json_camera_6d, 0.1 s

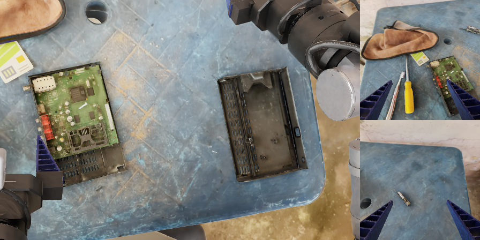R 121 -233 802, -43 -71 56, 90 -29 33, 103. L -245 28 673, -17 -74 65, 96 3 28, 103. Camera 867, 28 -11 -95
{"right": {"position": [0.121, -0.233, 0.802], "rotation": [0.072, -0.644, -0.762, 0.899, -0.289, 0.329], "gripper": 0.103}, "left": {"position": [-0.245, 0.028, 0.673], "rotation": [0.231, -0.670, -0.706, 0.959, 0.033, 0.282], "gripper": 0.103}}

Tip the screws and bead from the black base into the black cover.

{"right": {"position": [0.121, -0.233, 0.802], "rotation": [0.072, -0.644, -0.762, 0.899, -0.289, 0.329], "gripper": 0.103}, "left": {"position": [-0.243, 0.028, 0.675], "rotation": [0.223, -0.675, -0.703, 0.962, 0.033, 0.273], "gripper": 0.103}}
